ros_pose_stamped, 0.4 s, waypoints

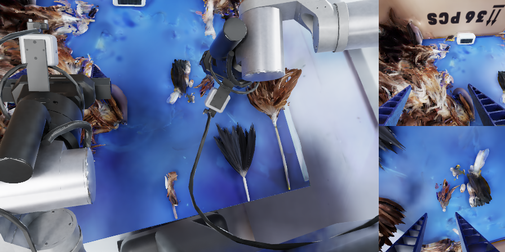R 407 -127 74, 10 -9 -99, 61 79 -1, 50. L 437 215 185, 80 -14 -59, -16 -99 1, 103. Camera 182 160 711, 17 -27 -95, -26 -94 22
right_pose: {position: {x: 0.4073, y: -0.1266, z: 0.0744}, orientation: {x: 0.321, y: 0.945, z: -0.025, w: 0.064}}
right_gripper: {position: 0.0505}
left_pose: {position: {x: 0.4373, y: 0.2152, z: 0.1854}, orientation: {x: 0.888, y: -0.070, z: 0.453, w: 0.041}}
left_gripper: {position: 0.1034}

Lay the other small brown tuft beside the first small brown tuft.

right_pose: {position: {x: 0.4170, y: -0.1247, z: 0.0697}, orientation: {x: 0.336, y: 0.939, z: -0.026, w: 0.068}}
right_gripper: {position: 0.0498}
